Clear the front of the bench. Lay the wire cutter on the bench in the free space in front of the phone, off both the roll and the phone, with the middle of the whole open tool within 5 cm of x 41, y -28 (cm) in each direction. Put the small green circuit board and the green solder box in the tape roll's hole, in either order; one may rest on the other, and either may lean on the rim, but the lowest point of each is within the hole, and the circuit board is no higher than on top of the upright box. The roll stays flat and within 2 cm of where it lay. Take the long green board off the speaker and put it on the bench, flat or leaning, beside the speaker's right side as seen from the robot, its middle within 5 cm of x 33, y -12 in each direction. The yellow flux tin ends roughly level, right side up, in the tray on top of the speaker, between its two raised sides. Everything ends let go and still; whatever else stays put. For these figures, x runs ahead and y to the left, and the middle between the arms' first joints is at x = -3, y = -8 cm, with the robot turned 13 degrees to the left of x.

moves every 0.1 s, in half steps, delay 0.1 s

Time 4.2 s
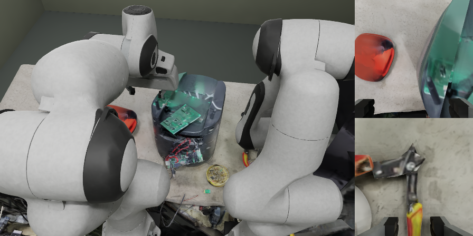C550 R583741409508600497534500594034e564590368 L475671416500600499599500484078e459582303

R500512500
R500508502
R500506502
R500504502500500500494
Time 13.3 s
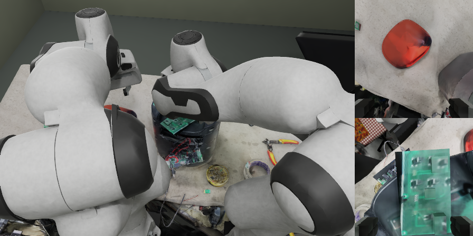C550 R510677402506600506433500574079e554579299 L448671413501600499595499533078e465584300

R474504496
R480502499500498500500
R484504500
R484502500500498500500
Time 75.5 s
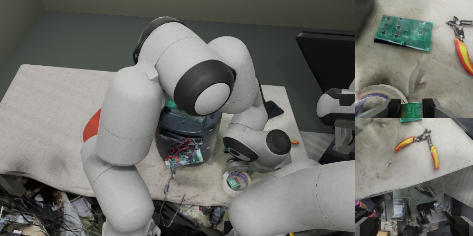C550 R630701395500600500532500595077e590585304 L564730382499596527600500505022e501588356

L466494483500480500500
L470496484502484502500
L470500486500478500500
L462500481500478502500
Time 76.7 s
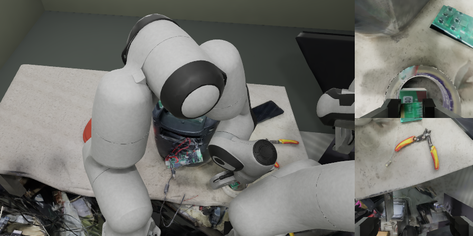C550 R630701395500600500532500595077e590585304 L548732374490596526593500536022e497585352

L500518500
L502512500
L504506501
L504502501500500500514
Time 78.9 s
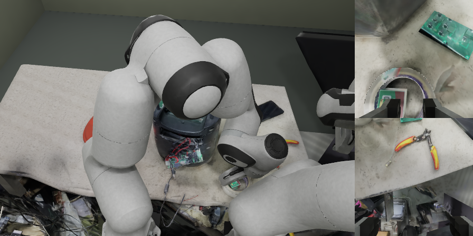C550 R630701395500600500532500595077e590585304 L556730378489596525591499542023e499586352

L525514511498494502500
L527514512
L514520504
L500522498
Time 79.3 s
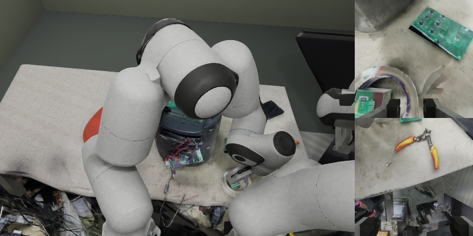C550 R630701395500600500532500595077e590585304 L561733380487596524590500544024e503589355

L500524500
L502516502
L502512500
L502510500
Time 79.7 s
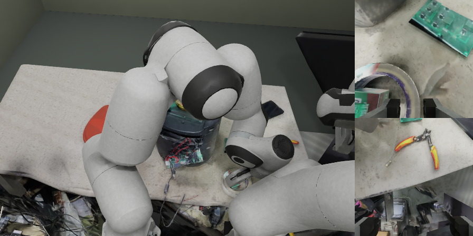C550 R630701395500600500532500595077e590585304 L561736380487596524590501545024e506592356

L500516500
L502518500
L502516500
L502510500
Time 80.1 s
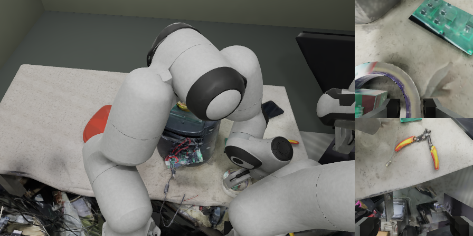C550 R630701395500600500532500595077e590585304 L561739380487596524590501545024e508593357

L502506500
L502502500500498498495
L502502500500498500495
L500502500500500500495
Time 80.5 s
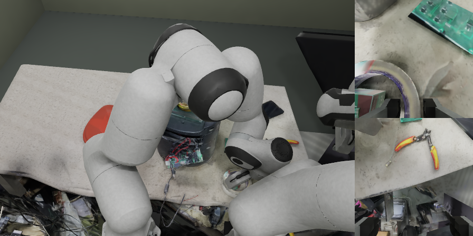C550 R630701395500600500532500595077e590585304 L561739380488596524589500545020e508593357

L500502500500500500495
L500502500500500500495
L500502500500500500495
L500502500500500500507
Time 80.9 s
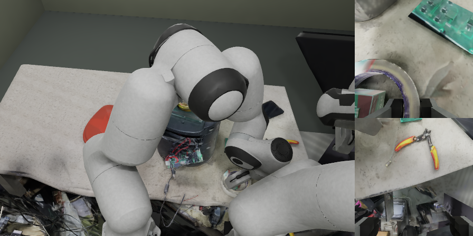C550 R630701395500600500532500595077e590585304 L561739380487596524589500545017e508593357

hold
hold
hold
L508500503
L515498506
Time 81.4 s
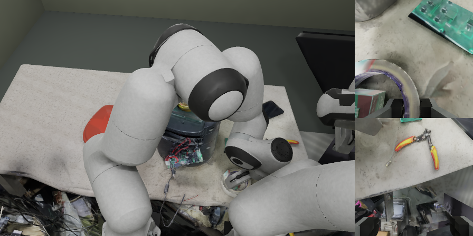C550 R630701395500600500532500595077e590585304 L561739380488596524589500545016e509594357

L526498514
L534498517
L537498521
L538498519
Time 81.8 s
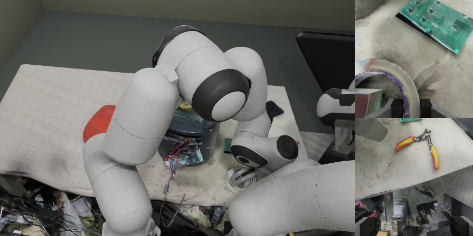C550 R630701395500600500532500595077e590585304 L567739383488596524589500545017e510595358

L536498519
L538498517
L534498517
L530498514
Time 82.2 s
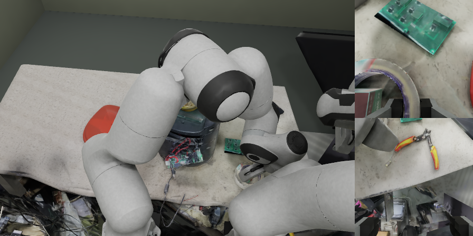C550 R630701395500600500532500595077e590585304 L574740387488596525589500545017e513598360

L519498511
L515498508
L513498506
L515498506
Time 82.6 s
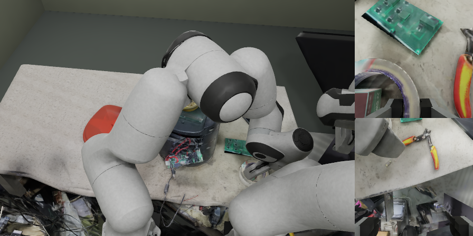C550 R630701395500600500532500595077e590585304 L578740389488596525589500545017e514600361

L511498506
L509498505
L509498505
L509498505
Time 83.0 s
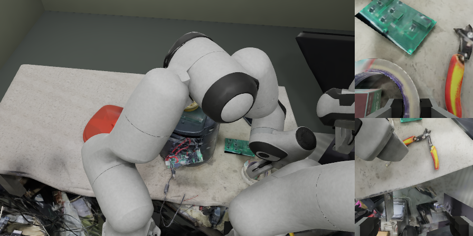C550 R630701395500600500532500595077e590585304 L581740390488596525589500545017e515601362

L510498503
L504498501
hold
L500498500500500500514
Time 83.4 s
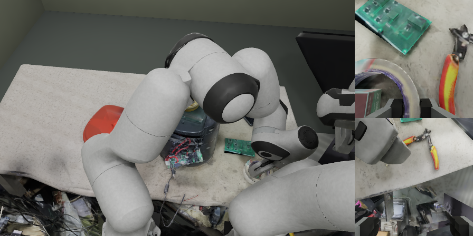C550 R630701395500600500532500595077e590585304 L582740391488596525589500545017e516602362

L500498500500500500508
L500498500500500500505
hold
hold
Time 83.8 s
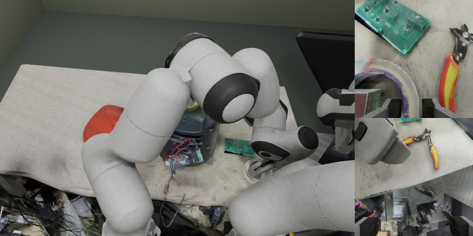C550 R630701395500600500532500595077e590585304 L582740391488596525589500545022e516602362

hold
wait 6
L500490500
L500480500
L500472500
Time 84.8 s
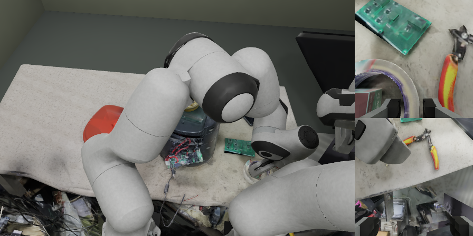C550 R630701395500600500532500595077e590585304 L582738391488596525589500545023e515601362

L498474500
L492470503500510500500
L485464506500520500500
L477464509502528500500
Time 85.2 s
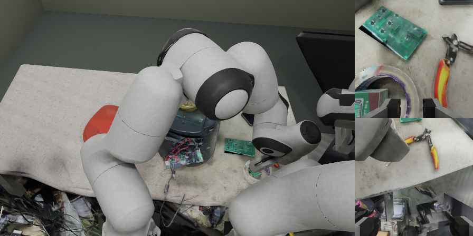C550 R630701395500600500532500595077e590585304 L581732391488596525591500540023e511597361

L475474509502534500500
L475480509502536500500
L476478511502534498500
L474474513504534499500
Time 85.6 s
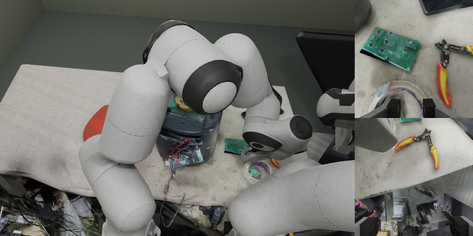C550 R630701395500600500532500595077e590585304 L576726393494596528599501517023e505592359

L474474511504534499500
L485486506502520498500
L496496501
L502504498
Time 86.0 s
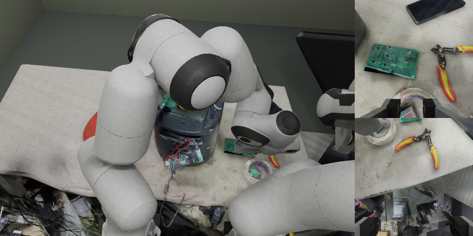C550 R630701395500600500532500595077e590585304 L572722395500595531600500499023e499588358

L504504499
hold
hold
hold
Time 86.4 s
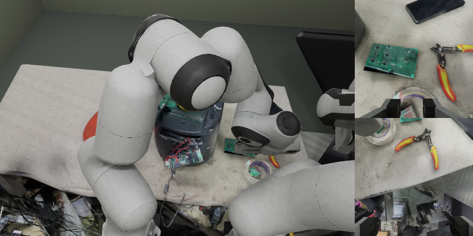C550 R630701395500600500532500595077e590585304 L572722395500595531600500499023e499588358

hold
hold
hold
L497502495500494500513
L493506491498488500513
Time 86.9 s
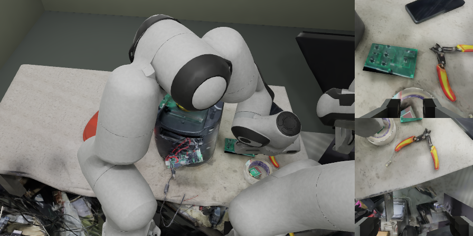C550 R630701395500600500532500595077e590585304 L573722395501595531600500499026e500588358

L489510478498478502507
L486514472498472502500
L486514468498470502500
L486514468498468500500
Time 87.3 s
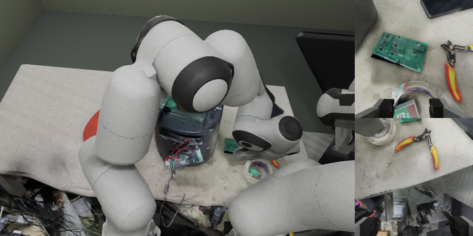C550 R630701395500600500532500595077e590585304 L570725391495595530599500516036e501589357

L485512474498470500500
L487510476498476500500
L491508481498480502500
L493504489498490502500
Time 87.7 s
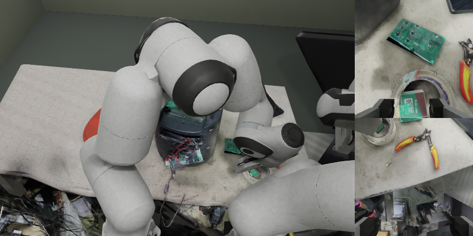C550 R630701395500600500532500595077e590585304 L568727386490596527593499536036e502589356

L495504489498492502500
L495504489498488500500
L492506487498486500500
L492506485500488500500
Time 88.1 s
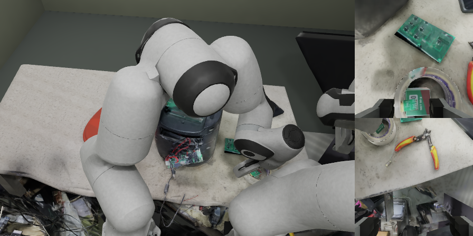C550 R630701395500600500532500595077e590585304 L567728384488596525590500543036e502589356

L492506485500488502500
L495502491500492502500
hold
hold
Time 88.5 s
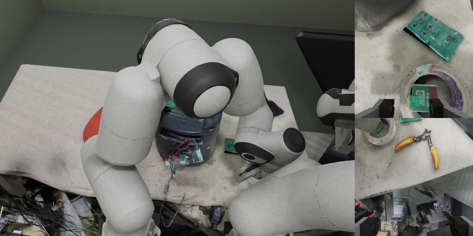C550 R630701395500600500532500595077e590585304 L566729382486596524587500549036e503589355

hold
hold
L500506500
L500512502
L501518504
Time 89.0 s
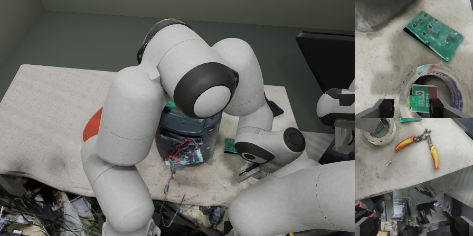C550 R630701395500600500532500595077e590585304 L566730382486596524587500549036e503589355

L503520506
L503518506
L501516504
L501512504
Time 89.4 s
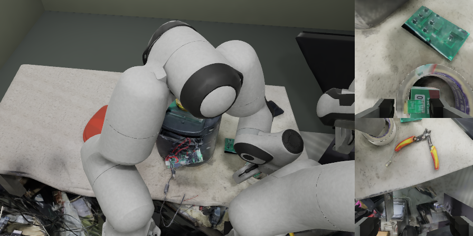C550 R630701395500600500532500595077e590585304 L566733383486596524587501549036e506591357

L502508502
L502504500
L502504500
L500504500
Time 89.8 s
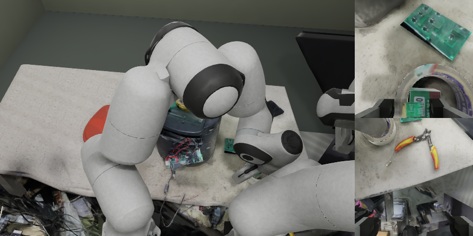C550 R630701395500600500532500595077e590585304 L566734383486596524587501549036e507592357

L500504500
L502504500
L502504500
L502504502
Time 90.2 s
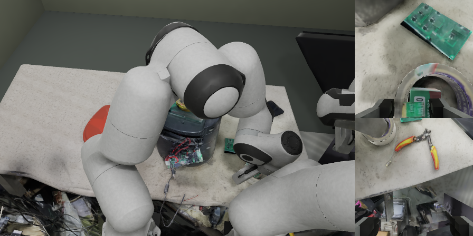C550 R630701395500600500532500595077e590585304 L566735383486596524587501549036e507592357

L500504500
hold
L500502500500500500495
L500500500498500500495
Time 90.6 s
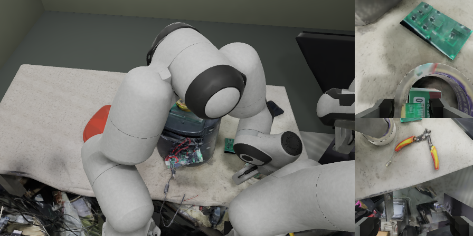C550 R630701395500600500532500595077e590585304 L566735383486596524587500549034e507593358

L500500500498500500495
L500500500500500500495
L500502500500500500495
L500500498500500500495
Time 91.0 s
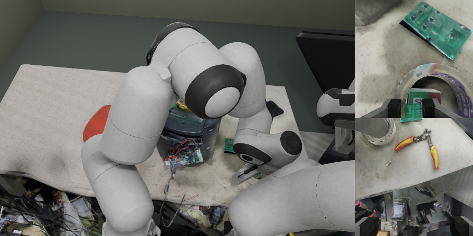C550 R630701395500600500532500595077e590585304 L566735383486596524587500549022e507593358

L500500500500500500495
L500500500500500500495
L500500500500500500508
hold
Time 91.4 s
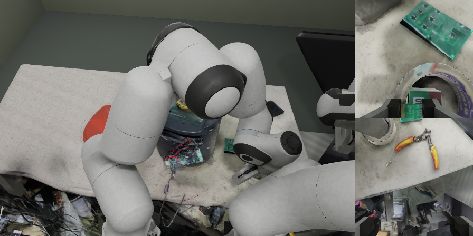C550 R630701395500600500532500595077e590585304 L566736383486596524587500549022e507593358

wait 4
L500494500
L500488500
L507488505
L509492509
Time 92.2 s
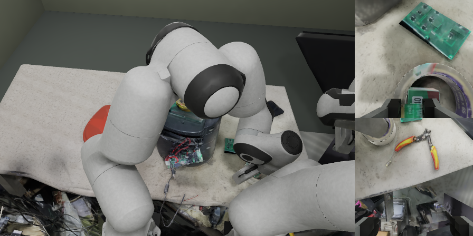C550 R630701395500600500532500595077e590585304 L566735383487596524587500549022e507593358

L513498510
L509500507
L509504505
L507508505
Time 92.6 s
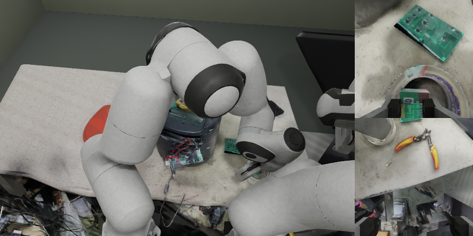C550 R630701395500600500532500595077e590585304 L568734385486596524587500549022e507593358

L507510505
L503508505
L502502502
L498502502500500500514
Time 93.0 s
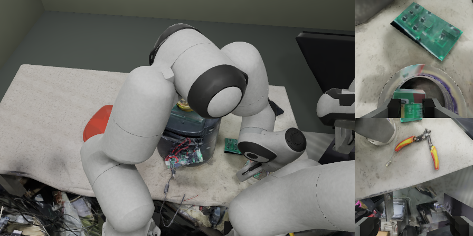C550 R630701395500600500532500595077e590585304 L570735386486596524587500549022e508594359

L500502500500500500509
L500502500500500500505
hold
hold
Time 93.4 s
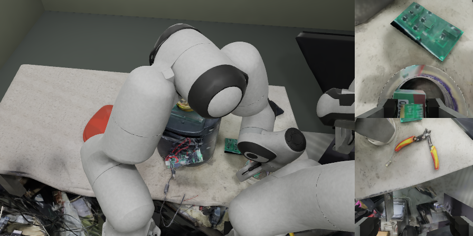C550 R630701395500600500532500595077e590585304 L569735386486596524587500549029e508594359

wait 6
L500492500
L500484500
L498474500
L496470499
L497466506500512502540
